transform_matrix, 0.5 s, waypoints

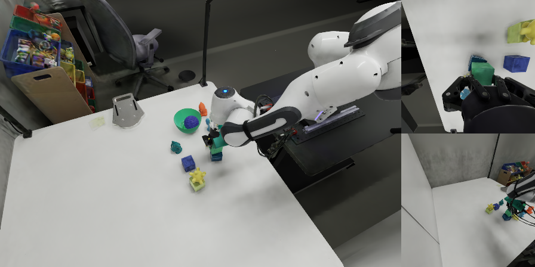R 498 -34 98, 2 -2 -100, 100 -8 2, 49. Camera 774 399 894, -24 -54 -81, -91 41 0
matrix: 0.080 0.997 0.018 0.498 0.997 -0.080 -0.018 -0.034 -0.016 0.019 -1.000 0.098; gripper: 0.049

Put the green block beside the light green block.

matrix: 0.081 0.997 0.003 0.557 0.997 -0.081 -0.002 0.057 -0.001 0.003 -1.000 0.185; gripper: 0.008
